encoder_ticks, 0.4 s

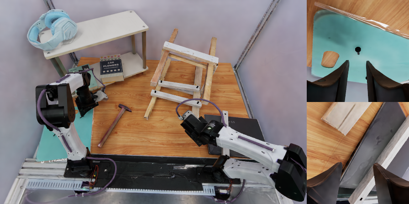R joints 49 60 34 -49 34 3, 176 -250 74, 57 -21 -80, 50 -68 54, 53. L joints 8 105 71 -59 -6 65, 290 395 45, -7 9 -99, -83 -55 1, 23. Camera -173 15 846, 57 -1 -82, 3 -100 3
2610,2734,2429,1495,2439,2079,53,2143,3246,2860,1378,1984,2783,23

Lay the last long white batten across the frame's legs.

2246,2517,2360,1586,2297,1994,53,2143,3246,2860,1378,1984,2783,23
